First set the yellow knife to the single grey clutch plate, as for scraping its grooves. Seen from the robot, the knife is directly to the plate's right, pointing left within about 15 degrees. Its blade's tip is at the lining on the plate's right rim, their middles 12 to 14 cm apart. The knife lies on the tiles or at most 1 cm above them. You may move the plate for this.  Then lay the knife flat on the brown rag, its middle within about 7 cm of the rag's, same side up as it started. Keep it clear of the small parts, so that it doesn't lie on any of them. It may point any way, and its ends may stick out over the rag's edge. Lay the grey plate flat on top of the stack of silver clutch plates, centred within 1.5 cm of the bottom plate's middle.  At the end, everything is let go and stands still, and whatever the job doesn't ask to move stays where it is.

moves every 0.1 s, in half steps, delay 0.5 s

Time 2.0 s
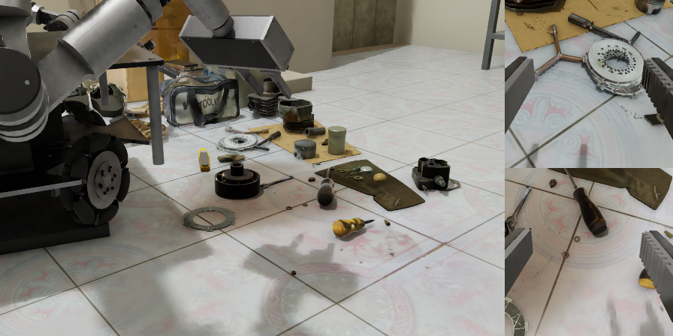C522 R509554477544569557582495443051e440535382 L447574618587549495497495400051e309519619

R491498533500486500500 L513510478506520504500
R491498533498484501500 L515510478506522504500e554474561
R492498531498484501500 L516510479506522504500e558472560
R490498531498484501500 L515510482506520506500
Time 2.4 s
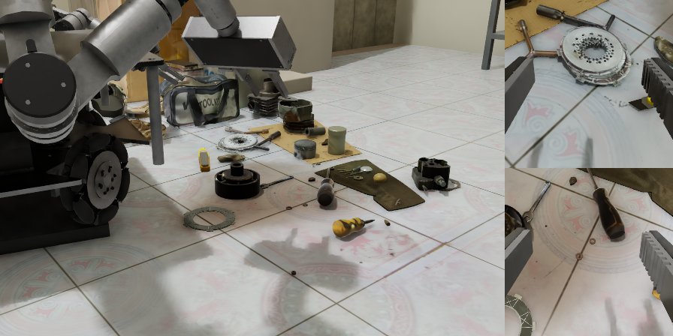C522 R508556482536571560588495453051e446537385 L449577613583553484482499402051e316515632

R491498533498484501500 L514510480506520506500
R492498532498486501500 L514508480506520504500
R490498531498486501500 L517510481506520504500
R490498531500484500500 L517510481506520504500
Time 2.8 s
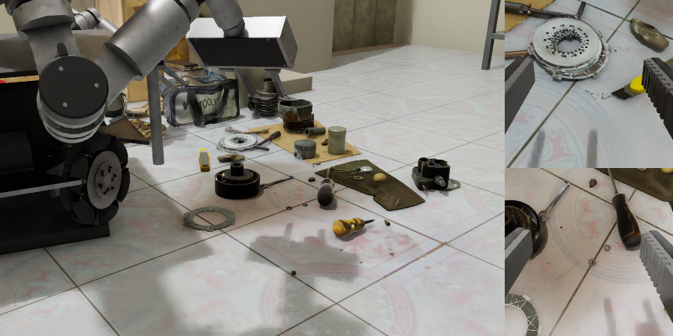C522 R506557488529573562592495462051e452538389 L451581608578557474466502406051e325511644

R490498531500484500500 L517508481506520504500
R491498533498484501500 L517508481506520504500
R491498533498484501500 L519506481506520504500
R492496531498486501500 L519506483506520504500
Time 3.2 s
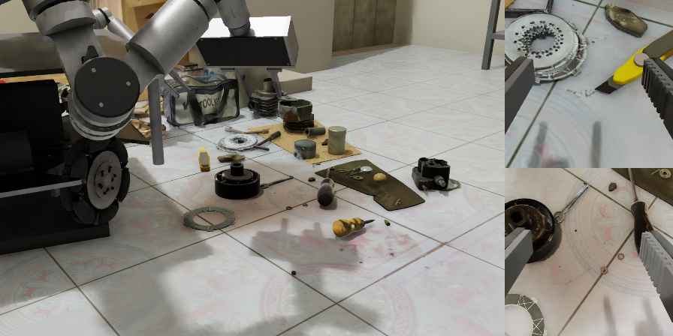C522 R505558493522575562596495472051e458539394 L453584603570563465452505413051e338505653

R492496531498486501500 L520504480505518507500
R490498531498484501500 L514508474503518508500
R490498531498484501500 L515508476504520505500
R490498531498484501500 L515510478505518507500
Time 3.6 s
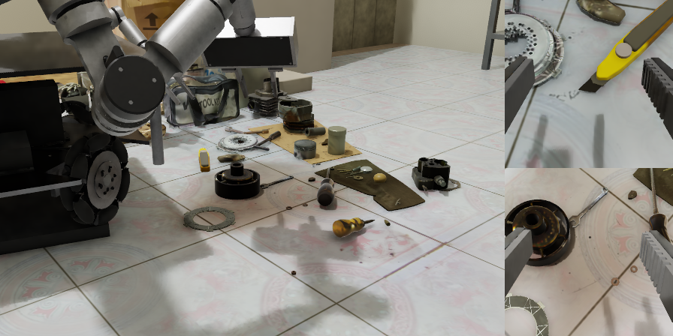C522 R503560499515576563598495483051e463539399 L455588598561567458438507422051e351500659

R488498532500484500500 L517510477505518507500
R490496531500484500500 L515510478504518505500
R490498531498484501500 L515510478504520505500e534530477
R490498531497484499500 L515510476505520507500e532536471
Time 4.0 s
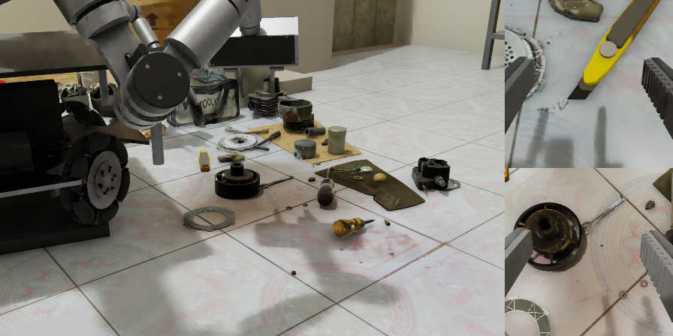C522 R502561504507578562600496493051e468539404 L457590593550572453426508433051e361501659

R490496531498484501500 L514510474505518507500
R495494521500492500500 L509504484503510503500
R494494519500492500500 L510502488503510501500e513526476
R491496522500488500500 L512508485503514503500e518536468
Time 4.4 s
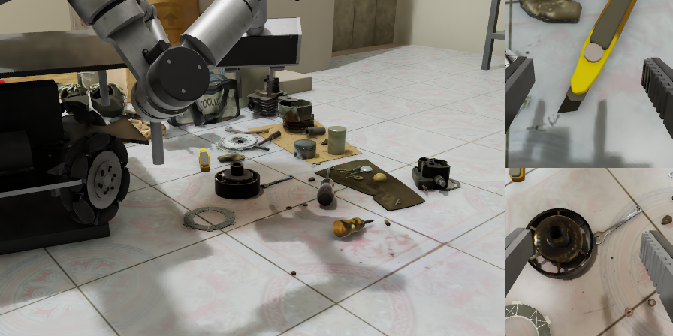C522 R500563510500579561600497505051e472538410 L460594589539577449416507446051e369505656

R492494524500488500500 L510508480502514506500
R491496522498488501500 L510506481504512505500
R495494517500492500500 L510500488503506501500e510526473
R495492515500494500500 L507502491501508502500e504534469
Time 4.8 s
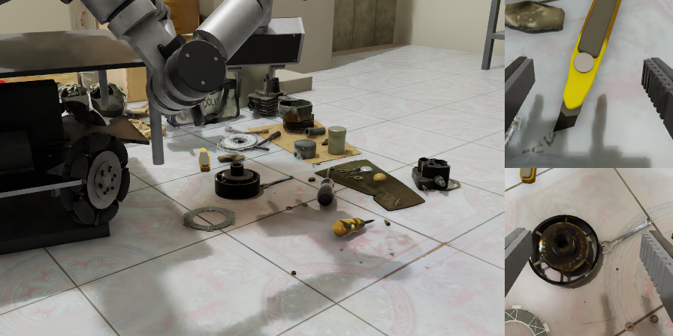C522 R499564514494580559599498513051e476537415 L461596585530580448410506457051e376510652

R493494517500492500500 L508504487501510502500
R493494517500492500500 L507504485501508502500
R495494515500492500500 L509504488503508501500e516518473
R495492515500492500500 L507502491503508503500e515522469
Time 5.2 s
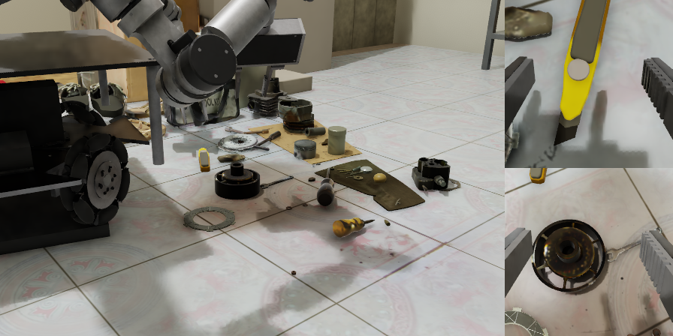C522 R498565518490581557598498520051e478536419 L463598583523582448406504465051e381515647

R495492515500494500500 L507502489501506504500
R495492515502494499500 L507502491501506502500
R495492510 L506500494
R495492510500496500500 L506500494500502500500e505512483
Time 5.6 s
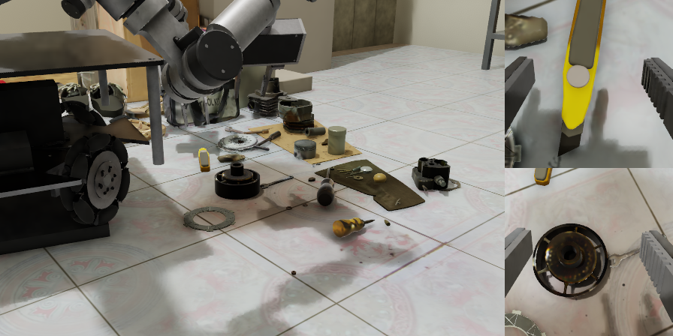C522 R497565520487582556597499524051e480535422 L464599581518584448404503472051e383519642

R495494510500494500500 L506500494501504502500e507514478
R496492512501494497500 L506502492501504502500
R495494510 L506500492502504499500
R495492510500494500500 L506500494502506499500
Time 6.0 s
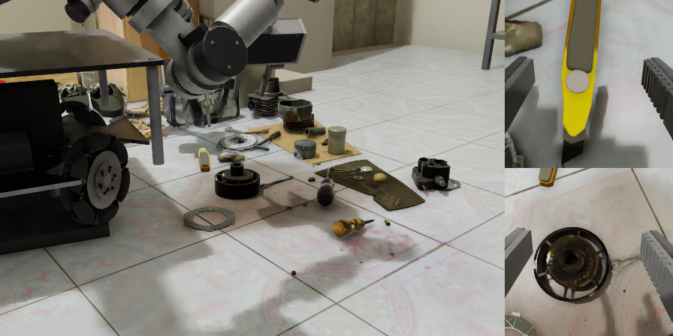C522 R497566522485582555596500527051e481534425 L464601579514585449403502477051e386522637

R493492511500494500500 L506502494501506502500
R496492512500494500500 L506502494501504502500
R496494512 L506500494501504502500e512508481
R496492512502496499500 L506500494501504502500e512508479
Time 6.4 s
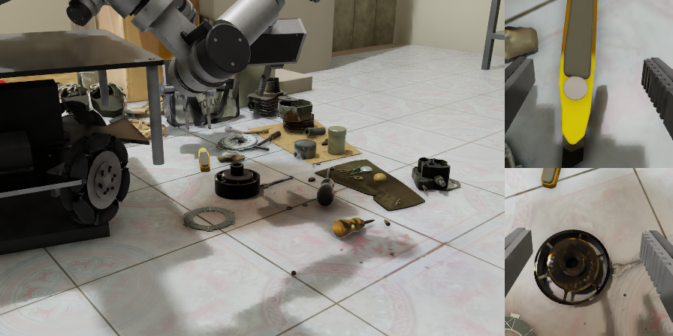C522 R496566523483582554595500530051e482534426 L464601578511585449402501480051e388523634

R493492511502494499500 L510500492500504500500
R495492510 L506500494
R498492507 L505498496
R498490505 L504498499
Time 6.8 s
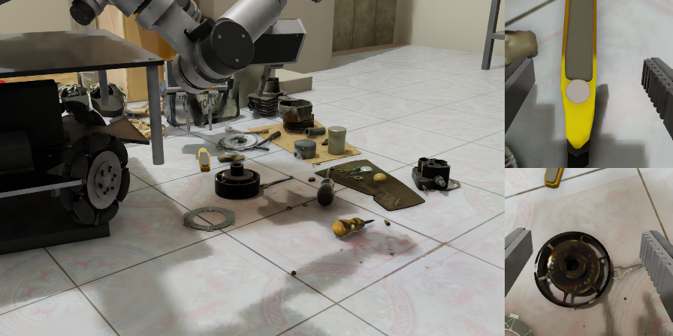C522 R496566525482583553595500533051e483533428 L465602577508586450401500485051e391523633

R497490503 L504496499
R497492503 L504496499
R498492505
R499494503
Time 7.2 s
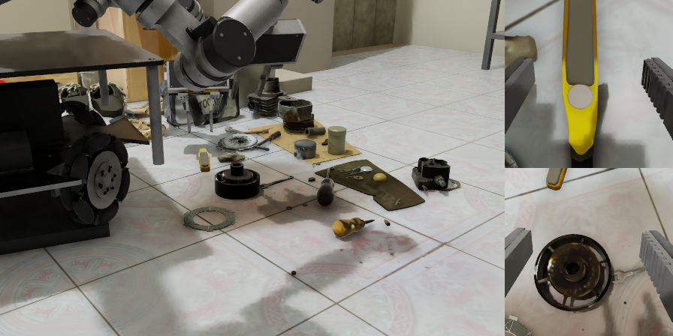C522 R495567526480583552594500535051e483533429 L466603576506586450401500487051e393524630

R498496501
hold
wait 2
L500504500
L500510500
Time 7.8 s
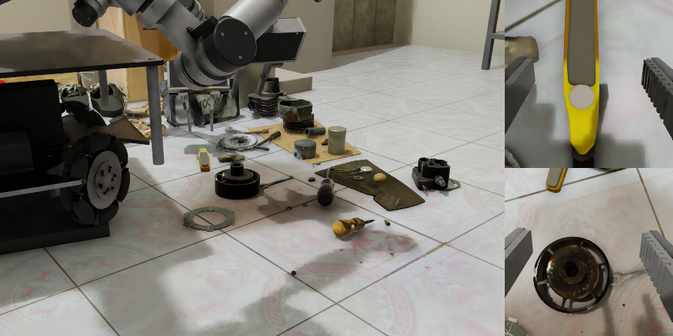C522 R495566526480583552594500535051e483533429 L466602576506586450401500487051e393524630

L500510500
L501510497
L502510499
L500510500
L500510500
L500510500
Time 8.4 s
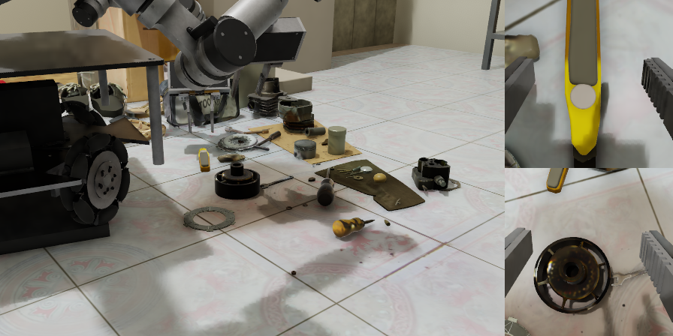C522 R495566526480583553594500535051e483533430 L466603576506586450401500487051e393524630

L500510500
L502510499e502508487
L502510499e502508487
L499510498
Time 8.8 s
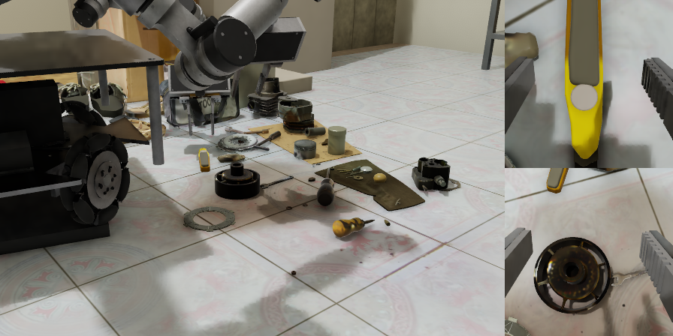C522 R495566526480583553594500535051e483533430 L466605576506586450401500487051e393524629

L500510500
L500510500
L500510500
L502508499
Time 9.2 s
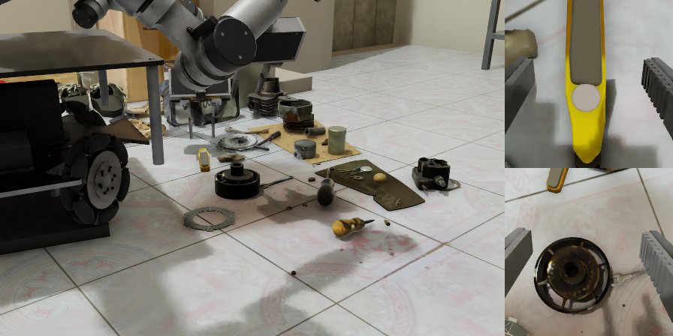C522 R495566526480583553594500535051e483533430 L467607576506586450401500487051e394525627

L502508499503500501500
L500510500
L500510500
L502510499
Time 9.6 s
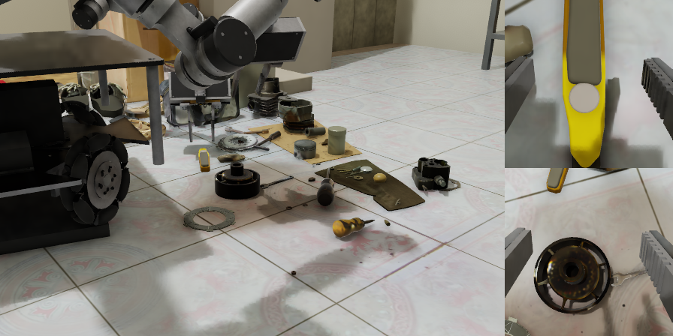C522 R495566526480583553594500535051e483533430 L466609576506586450401500487051e394526626

L502510499
L500506500
L500506500
L502510499
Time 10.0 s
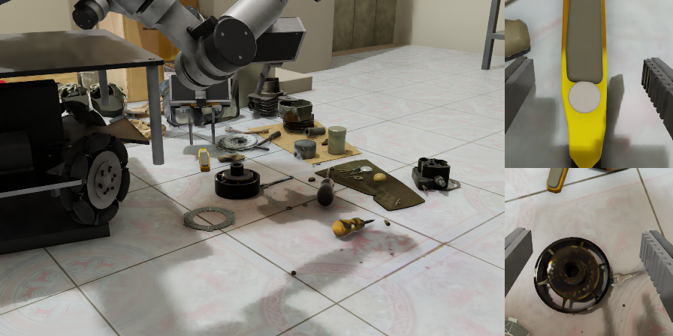C522 R495566526480583553594500535051e483533430 L467612576506587451401499487051e395526625

L502510499
L500508500
L500510500
L500510500
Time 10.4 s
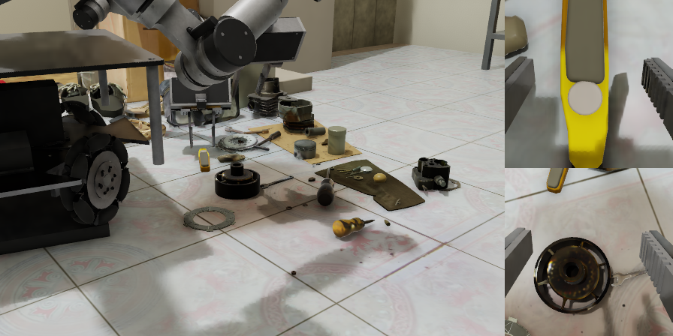C522 R495566526480583553594500535051e483533430 L467613576506587451401499487051e395526624

L502510499
L502510499
L501510497
L500510500
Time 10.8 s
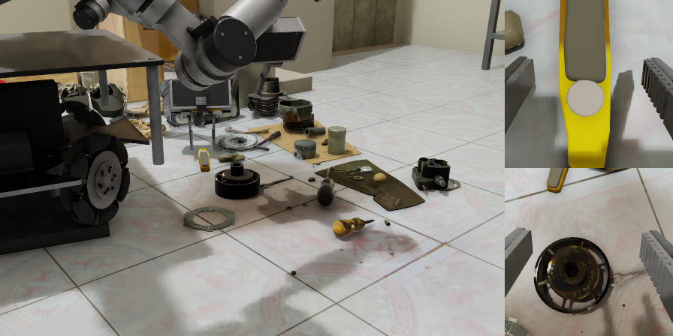C522 R495566526480583553594500535051e483533430 L467615575505587451401499487051e396527623

L500508500
L500508500
L502508499
L502506499
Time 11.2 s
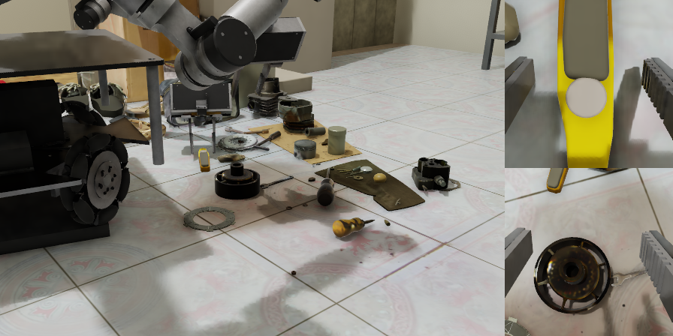C522 R495566526480583553594500535051e483533430 L467618575505587451401499487051e396527622

hold
hold
hold
hold
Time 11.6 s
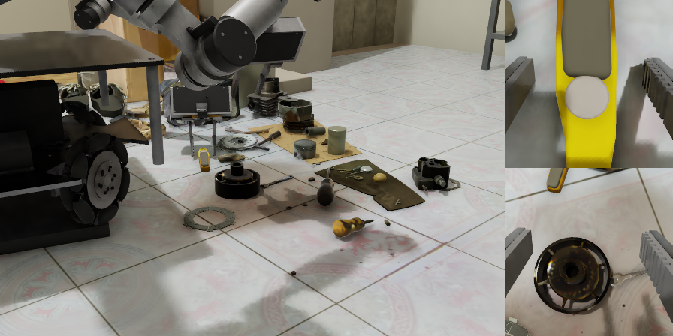C522 R495566526480583553594500535051e483533430 L467620575505587451401499487051e397527621

L500500500500500500460
L500500500500500500460
L500500500500500500460
L498500501500500500473
L500500500500500500473
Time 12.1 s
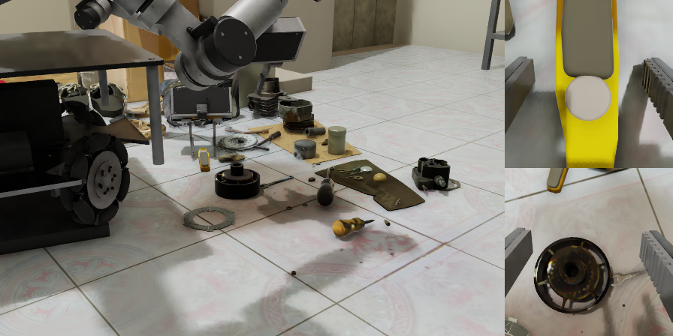C522 R495566526480583553594500535051e483533430 L467620575505587451401499487051e397527621

L500500500500500500473
L506454487
L515408476
L523402469500496500490
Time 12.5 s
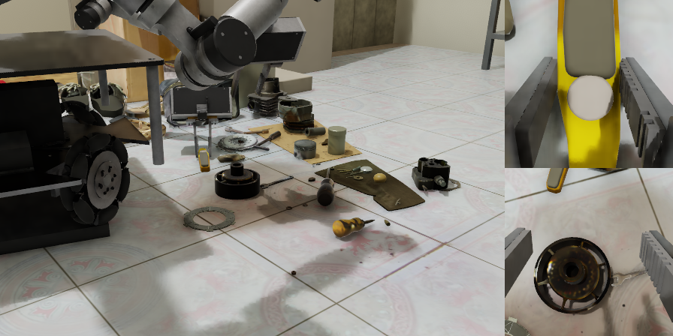C522 R495566526480583553594500535051e483533430 L467620575505587451401499487028e397527621

L529404458
L537414444501490497490
L545424431501482497490e524506462
L547430424500482500490e532506448
L549432423500484500490
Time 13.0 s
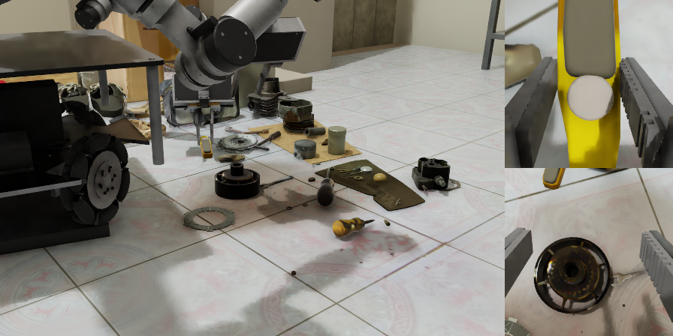C522 R495566526480583553594500535051e483533430 L470608571506587451401499486028e397526623

L551430422499484498490
L551430422499484498490
L529458456499492498490
L507490489e502504482
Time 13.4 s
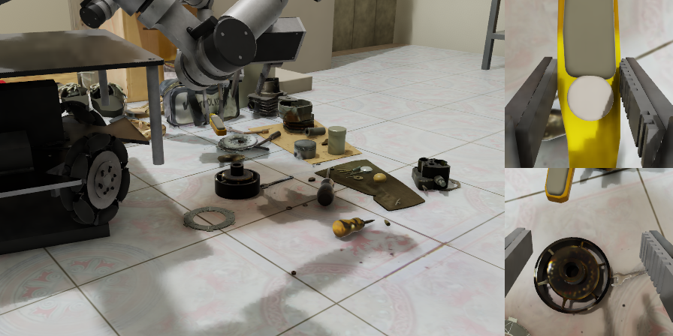C522 R495566526480583553594500535051e483533430 L478591559511587452403499476028e402524619

Le496508489
hold
hold
hold
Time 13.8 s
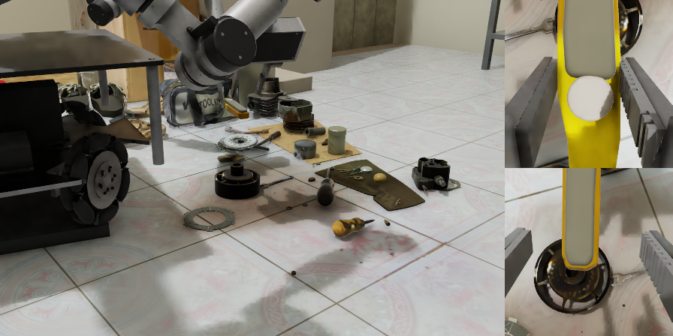C522 R495566526480583553594500535051e483533430 L488577544517587453406499465028e411523609

R496508508
R494516513
R493518515
R494516513
